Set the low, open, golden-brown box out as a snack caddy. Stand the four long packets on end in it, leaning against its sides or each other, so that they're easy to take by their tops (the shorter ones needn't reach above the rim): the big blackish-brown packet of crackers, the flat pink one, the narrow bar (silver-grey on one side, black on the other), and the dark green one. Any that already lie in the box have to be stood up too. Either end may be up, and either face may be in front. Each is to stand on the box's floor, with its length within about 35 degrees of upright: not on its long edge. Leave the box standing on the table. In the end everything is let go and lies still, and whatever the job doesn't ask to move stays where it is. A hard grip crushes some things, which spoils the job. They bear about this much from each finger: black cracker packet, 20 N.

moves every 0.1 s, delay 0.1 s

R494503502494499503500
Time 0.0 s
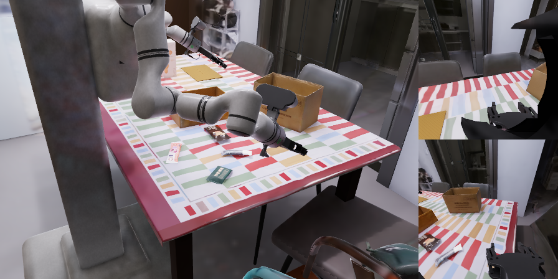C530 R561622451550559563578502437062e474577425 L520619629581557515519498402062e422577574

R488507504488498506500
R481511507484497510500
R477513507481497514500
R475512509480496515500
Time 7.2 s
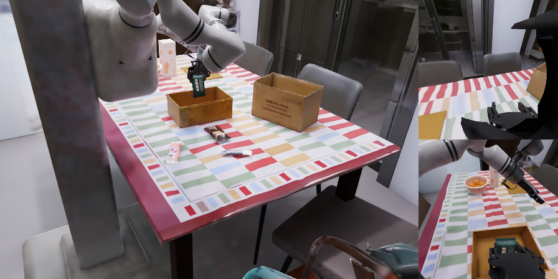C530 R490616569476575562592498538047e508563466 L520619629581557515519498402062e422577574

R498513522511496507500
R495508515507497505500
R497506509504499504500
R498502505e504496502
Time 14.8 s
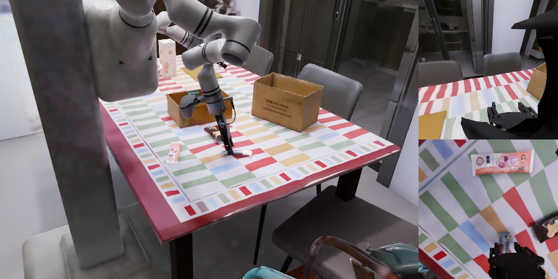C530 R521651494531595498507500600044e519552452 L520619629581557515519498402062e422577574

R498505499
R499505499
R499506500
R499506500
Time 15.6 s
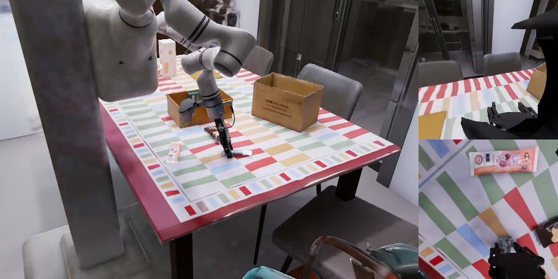C530 R521654493531595498507500600039e516558450 L520619629581557515519498402062e422577574

R500500500500500500488
R500500500500500500488
R500500500500500500488
R500500500500500500488
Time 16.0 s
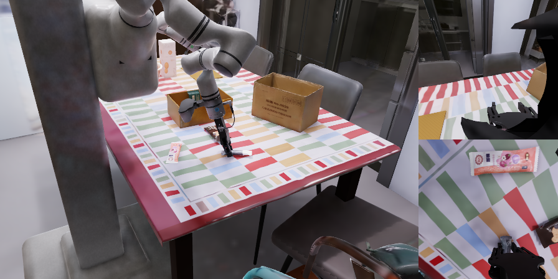C530 R521654493531595498507500600023e515558449 L520619629581557515519498402062e422577574

R500500500500500500488
R500500500500500500489
R500500500500500500494
R500500500500500500494
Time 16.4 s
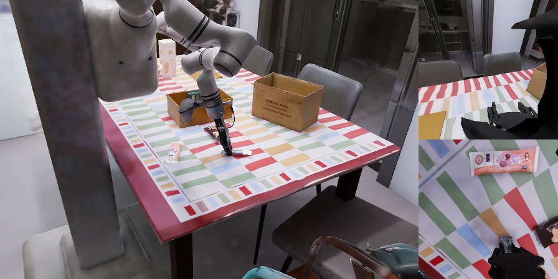C530 R521654493531595498507500600020e515558450 L520619629581557515519498402062e422577574

R500500500500500500494
R500500500500500500504
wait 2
R497494505500502502500
R495489509500504503500
R490483518501509506500
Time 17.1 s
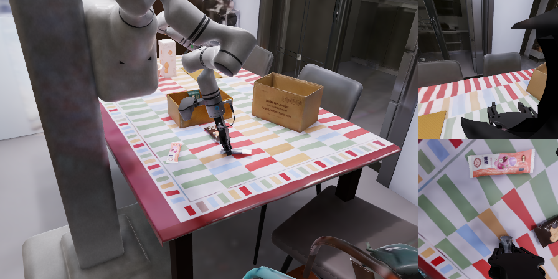C530 R520652494530595497510500600020e516557451 L520619629581557515519498402062e422577574

R484479524502513510500
R479474533503516512500
R476471536503517514500
R473469540505515515500
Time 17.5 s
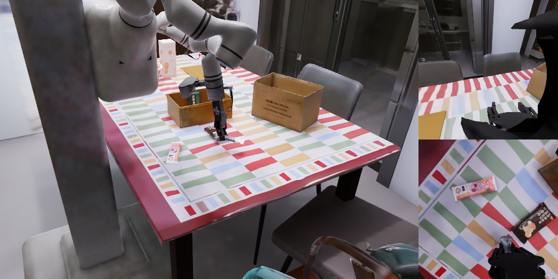C530 R514643505515599496530500595020e517555458 L520619629581557515519498402062e422577574

R474469540506514514500e496497522
R473469541506513513500e495498521
R472470541506513514500
R472470542508513514500
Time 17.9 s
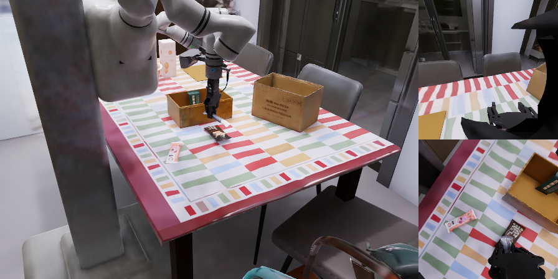C530 R502629524492600505552500586020e516553468 L520619629581557515519498402062e422577574

R473471542509513514500
R472474543511513514500
R472476544512513514500
R472481542513513514500
